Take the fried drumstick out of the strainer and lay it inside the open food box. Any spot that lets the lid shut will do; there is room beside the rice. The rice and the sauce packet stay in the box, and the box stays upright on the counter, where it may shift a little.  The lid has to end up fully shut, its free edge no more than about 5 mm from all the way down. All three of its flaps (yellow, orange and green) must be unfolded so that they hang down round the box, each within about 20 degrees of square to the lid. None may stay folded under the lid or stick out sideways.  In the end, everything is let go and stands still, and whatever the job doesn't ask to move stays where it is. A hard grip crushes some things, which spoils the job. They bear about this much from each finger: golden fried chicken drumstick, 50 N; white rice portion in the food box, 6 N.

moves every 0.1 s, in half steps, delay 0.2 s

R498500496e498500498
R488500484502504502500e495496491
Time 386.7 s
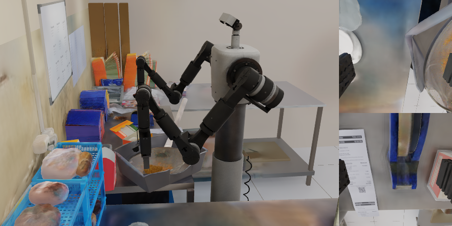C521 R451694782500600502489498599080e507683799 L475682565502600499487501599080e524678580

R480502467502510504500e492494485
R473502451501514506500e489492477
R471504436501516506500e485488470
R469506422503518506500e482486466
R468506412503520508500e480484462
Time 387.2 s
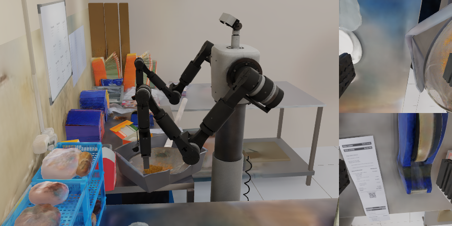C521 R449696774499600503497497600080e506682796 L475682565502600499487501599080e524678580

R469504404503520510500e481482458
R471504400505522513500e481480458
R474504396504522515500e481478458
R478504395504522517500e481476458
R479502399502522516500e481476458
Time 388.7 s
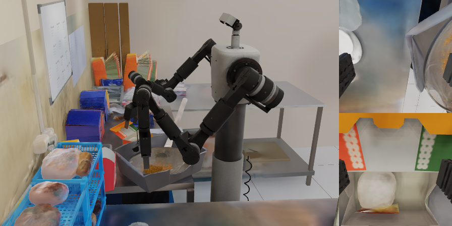C521 R440703717475596515549499587080e497670773 L475682565502600499487501599080e524678580

R492494499
R492494497
R492494499
R494496499
R496498500
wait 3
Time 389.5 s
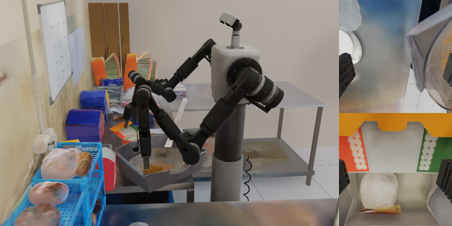C521 R439702716474595515549500587080e496670772 L475682565502600499487501599080e524678580

R492508503500502500460
R485516506500502498460
R483520510500502498460
R489514507500502498463
R491518505500502498474
R489524505498500500491
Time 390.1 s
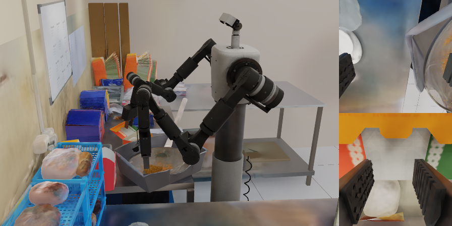C521 R436704717475596515550500587027e496670773 L475682565502600499487501599080e524678580

R491526507
R495518507
R495516506
R491520507
R487514511
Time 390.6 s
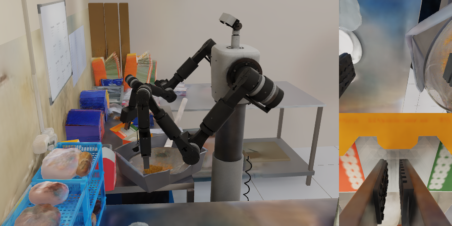C521 R433709718474596514550500587010e497671774 L475682565502600499487501599080e524678580

R485506510
R485498510
R487494509
R491486505
R494478503502500502500
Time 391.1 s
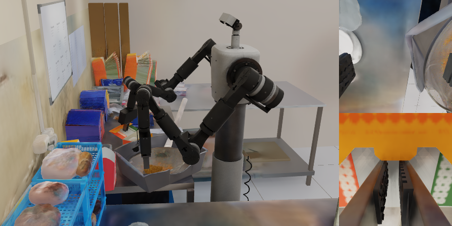C521 R431711720475596514550500587010e497671775 L475682565502600499487501599080e524678580

R491474505504500504500
R491474505
R489476505502500504500
R485478508504500504500
R483482510
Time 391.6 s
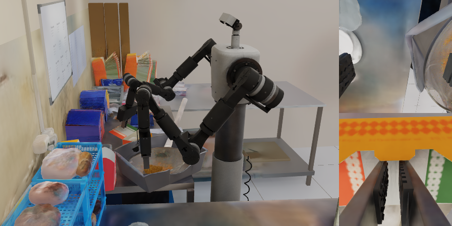C521 R428706721473595516550500587010e495668775 L475682565502600499487501599080e524678580

R483484510
R481488510
R481492512
R485496510
R489496507
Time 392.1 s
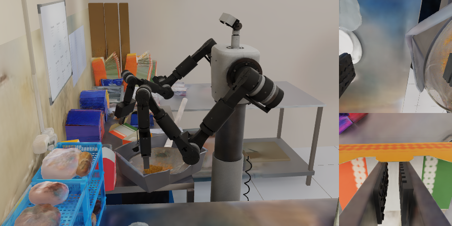C521 R425702723471594517550499587010e493665775 L475682565502600499487501599080e524678580

R493496505
R494498503
R504492498498500500511
R515486492496500498511
R511490493
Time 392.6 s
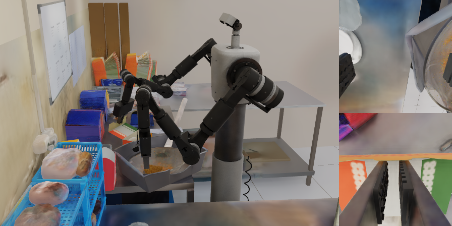C521 R422701725471594517550499587013e491664776 L475682565502600499487501599080e524678580

R511486493498500498520
R515480492498500496519
R507486495498500498507
R507486493498500498526
R513482491498500498526
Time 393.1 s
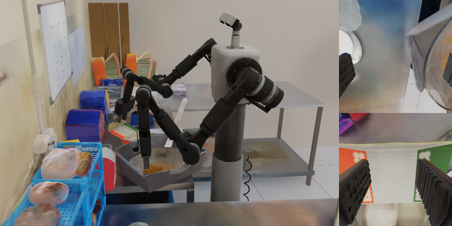C521 R425698724474595516550499587041e491663775 L475682565502600499487501599080e524678580

R509488493498500498511
R502496498
hold
hold
hold
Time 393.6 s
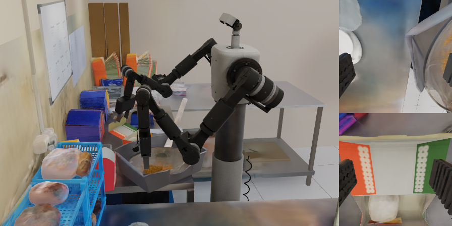C521 R427695723475596515550500587067e490662774 L475682565502600499487501599080e524678580

R499492488500496502500e496494498
R505468454495484506500e487478494
R514436411491466507500e475456489
R530410381491452509500e466432484
R552394363491442511500e460414481
R574390364495434511500e460400481
R597400376499432512500e462392482
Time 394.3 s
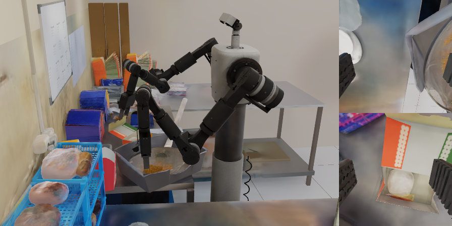C521 R433682703470595500524507597067e485652772 L475682565502600499487501599080e524678580

R612418398503434508500e468388482
R617438429509438505500e474388483
R610456456514446504500e481396486
R591472476514458502500e489410487
R569484492512470501500e495430491
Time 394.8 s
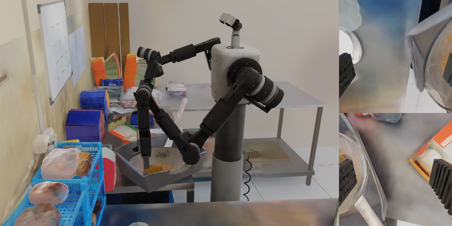C521 R461662676472594483466507594067e477627768 L475682565502600499487501599080e524678580

R538492498508482501500e496456496
R514496500504492502500e498482498
hold
hold
hold
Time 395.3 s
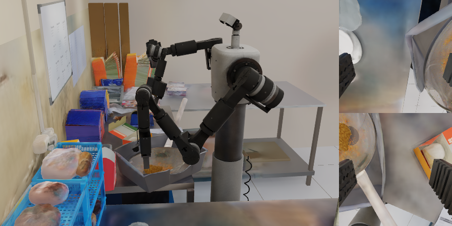C521 R473659674475595484448500585067e476613766 L475682565502600499487501599080e524677580

hold
L496498502e498500498
L485496506500500504500e497496494
L470492515499500508500e494494485
L457490521497500510500e491488477
L446488530497500510500e487484470
L443488542499500510500e486480466
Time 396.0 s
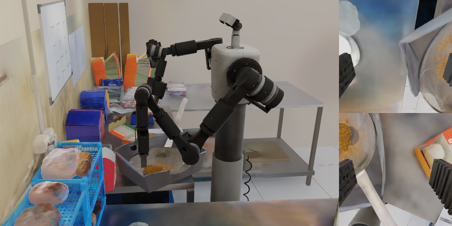C521 R473659674475595484448500585067e476613766 L471682568499600499486501599080e523677578

L444488552501498510500e484476460
L451492561503498508500e485474456
L460500570506496505500e485472456
L471508575508494499500e485470454
L487516577509492495500e485466452
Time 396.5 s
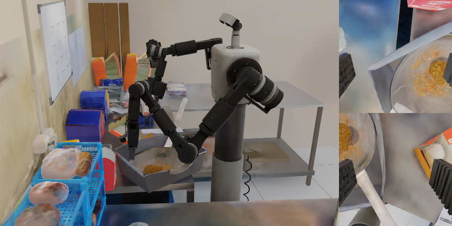C521 R473659674475595484448500585067e476613766 L457680583490599502484497599080e519671569

L502524575507488491500e487466452
L518532571508486485500e487466454
L531538564506484481500e489466456
L540542555505480476500e491466459
L547542546505478474500e492468461
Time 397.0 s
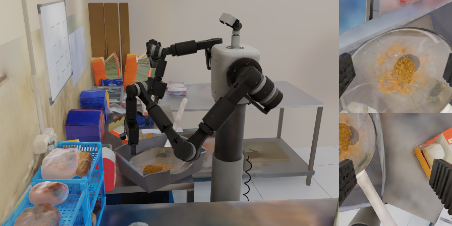C521 R473659674475595484448500585067e476613766 L457686605498599511472489595080e516663557

L550540534503476474500e496470465
L550538524499478476500e495474469
L546532517499480478500e497476475
L539526513498482482500e498480480
L528518505498486486500e500486486
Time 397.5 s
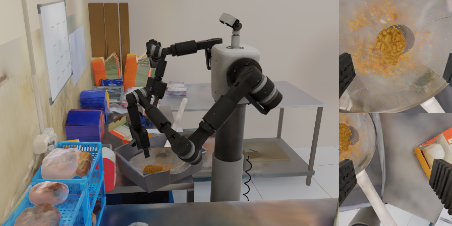C521 R473659674475595484448500585067e476613766 L469696616518597516451494587080e514656549

L516510502499492492500e499492492
L506504501e500496496
hold
hold
hold
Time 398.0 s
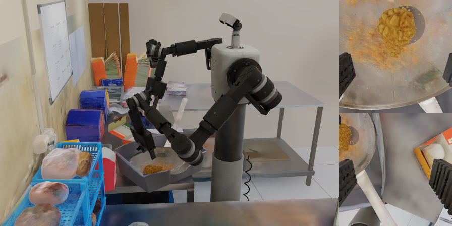C521 R473659674475595484448500585067e476613766 L475700618525595518443500582080e515654546

hold
L498546500500502500500e509524509
L500630498498506498500e533570526
L512650497496508496500e541582531
L520584502498504496500e524548519
L511522505
hold
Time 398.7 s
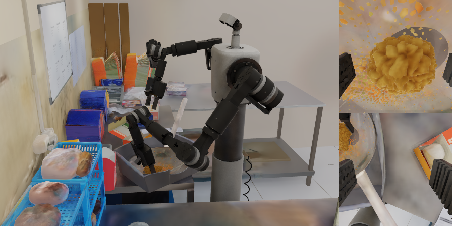C521 R473659674475595484448500585067e476613766 L475720617527595515446502584080e519663549

hold
hold
hold
L500500500500500500460
L500500500500500500460
L500500500500500500474
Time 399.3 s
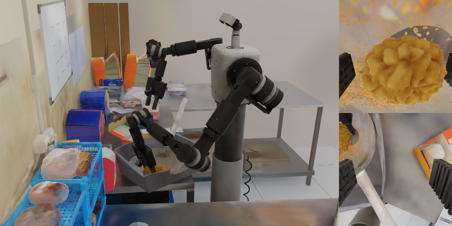C521 R473659674475595484448500585067e476613766 L476721617527595515446502584073e520665550

L500500500500500500486
L500500500500500500487
L500500500500500500487
L500500500500500500487
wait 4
L492444501e481470494
L488342501e450412480
L486318496e444394478
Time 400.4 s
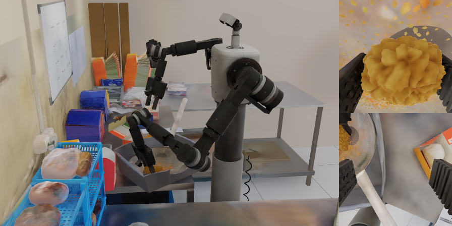C521 R473659674475595484448500585067e476613766 L476720617527595515446502584053e519663549

L487398494e471438487
L492474497
hold
hold
hold
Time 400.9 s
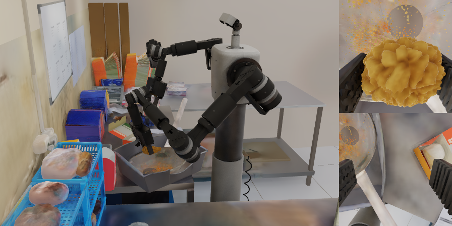C521 R473659674475595484448500585067e476613766 L474695618526595516447501584053e511649548

L491496511e493496511
L471480545e473484545
L446458588504500500490e450468585
L433438627e438448620
L437424650e437430642
L452414660e446420651
L469416649502504502490e464420641
